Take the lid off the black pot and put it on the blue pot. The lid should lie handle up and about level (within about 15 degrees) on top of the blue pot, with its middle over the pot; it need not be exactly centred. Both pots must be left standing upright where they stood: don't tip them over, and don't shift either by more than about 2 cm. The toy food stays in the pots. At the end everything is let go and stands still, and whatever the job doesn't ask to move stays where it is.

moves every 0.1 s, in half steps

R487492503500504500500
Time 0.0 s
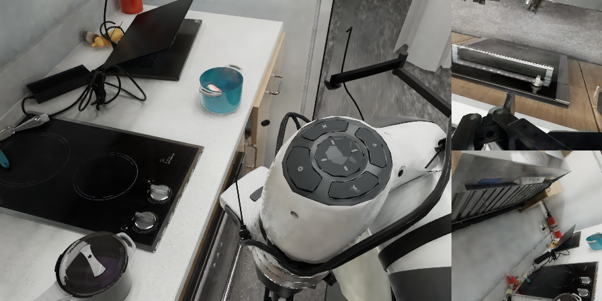C545 R517634314497598521492521403088e629527323

R474486505498506501500
R444472513496516501500
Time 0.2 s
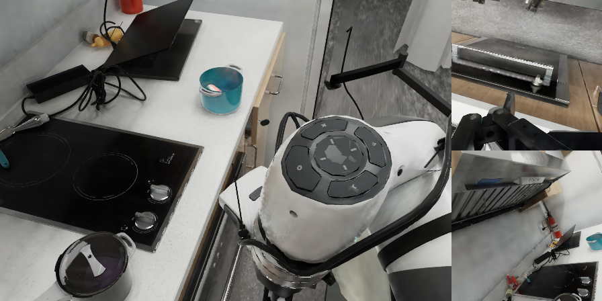C545 R516634314497598521491520403088e628527323

R415462521494526502500
R384458529490540500500
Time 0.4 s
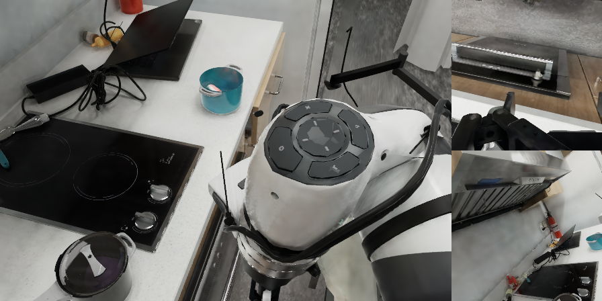C545 R511631315496598519485518403088e625526322

R365458534487550500500
R356466536486556498500
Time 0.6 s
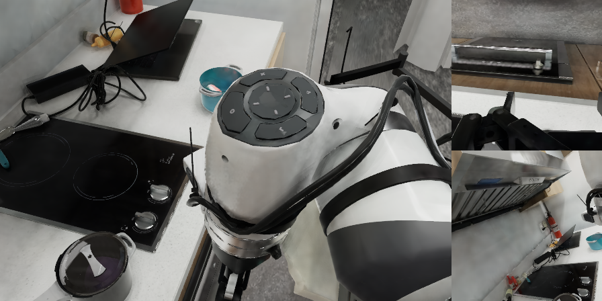C545 R502628317495599516473514405088e617524322

R353472536485560497500
R353480536484562495500
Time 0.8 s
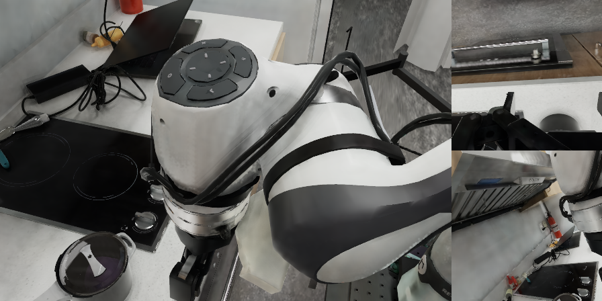C545 R491625320496599512459510409088e607523324

R355484534484564495500
R350490535484562495500
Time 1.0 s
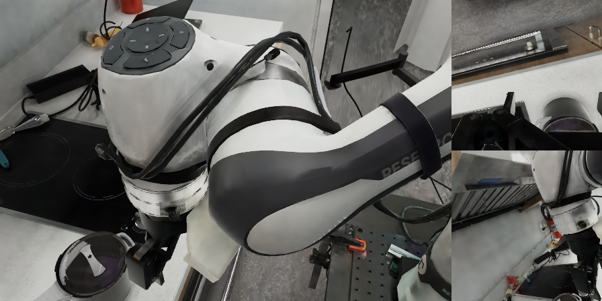C545 R481624322497600508446505416088e597522327

R349496536485560497500
R352502534486552495500
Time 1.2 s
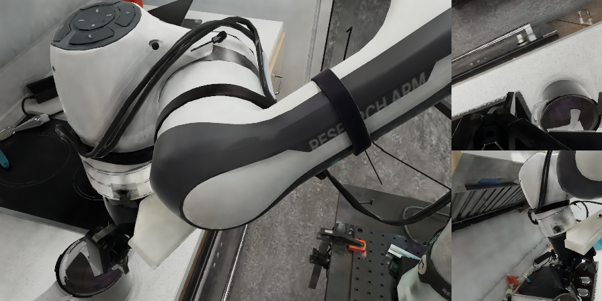C545 R471624324497600504434501425088e588523330

R356508533488546494500
R374512530492532493500
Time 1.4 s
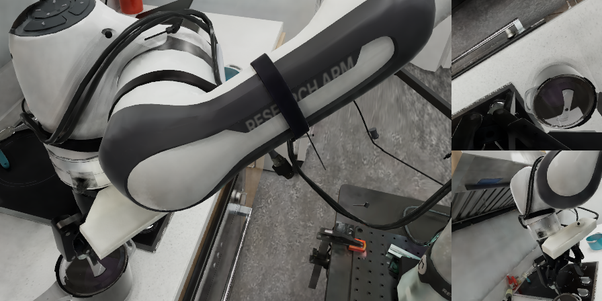C545 R461625326497600501427499432088e578525334

R390514527495522494500
R417514524498512494500
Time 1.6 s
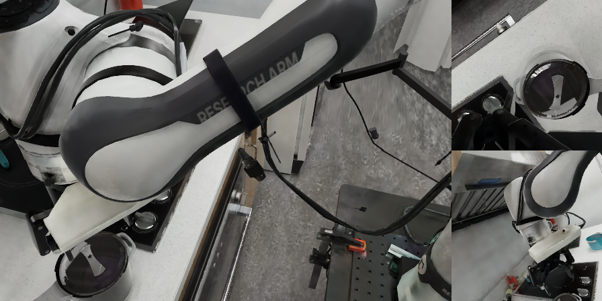C545 R454626327498600499424498435088e571528337

R439510519501508494500
R463504514501506494500
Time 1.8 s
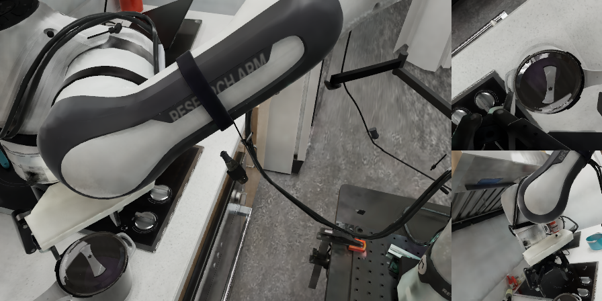C545 R449628328498600499423498436088e566530339

R480498510502504496500
R492494509504504495500
